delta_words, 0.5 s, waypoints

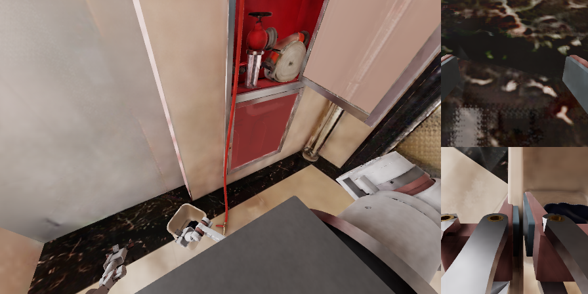R -255 976 283, -47 85 24, 45 0 89, 4. L -635 1089 276, -36 67 64, 88 2 47, 78. Base. Head -29 41. Camera 1220, 0 66 75, 100 0 0

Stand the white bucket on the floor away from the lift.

R left 9 down 53 near 11 tipaway 0 close 4 L right 0 tipaway 0 B500500500 E500500
